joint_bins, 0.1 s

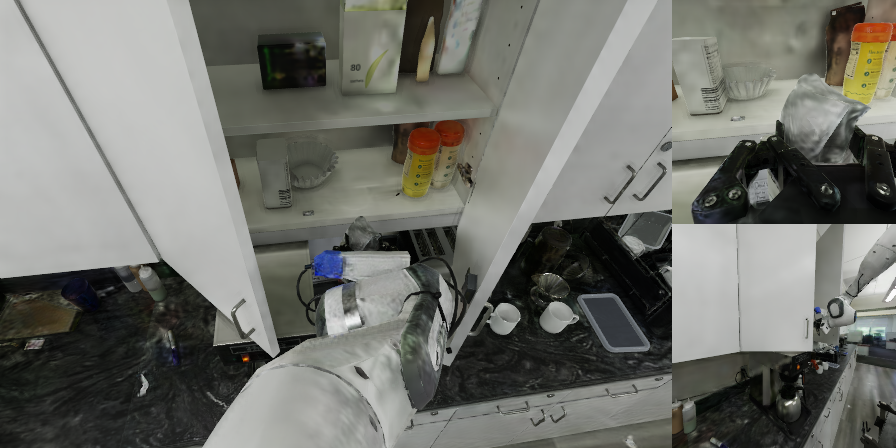R joints -18 -2 9 -133 153 145 20, 667 -73 600, 99 9 -14, 9 -100 -1, 64. Camera 153 -60 1166, 70 6 -72, 9 -100 0

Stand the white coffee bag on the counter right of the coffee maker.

127 130 127 123 129 121 125 73
